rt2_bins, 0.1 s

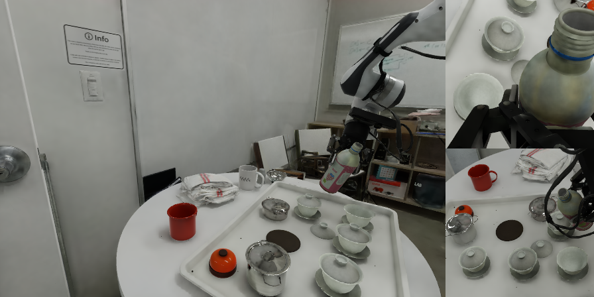R 543 -155 198, 3 67 -74, 90 30 31, 67. Camera 425 611 435, 61 -75 -26, -77 -64 2

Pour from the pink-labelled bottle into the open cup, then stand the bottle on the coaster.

0 127 125 119 125 123 128 174
